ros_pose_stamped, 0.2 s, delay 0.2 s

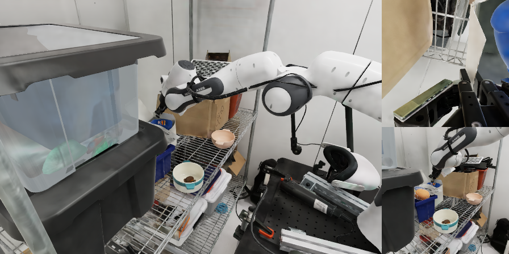R 923 -113 154, 56 -8 -82, -18 96 -21, 10. Camera 219 621 650, 50 -72 -49, -82 -57 0
pose: {position: {x: 0.9226, y: -0.1130, z: 0.1544}, orientation: {x: -0.120, y: 0.947, z: -0.077, w: 0.287}}
gripper: {position: 0.0099}

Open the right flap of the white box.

pose: {position: {x: 0.9124, y: -0.1246, z: 0.1516}, orientation: {x: -0.015, y: 0.958, z: -0.080, w: 0.274}}
gripper: {position: 0.0103}
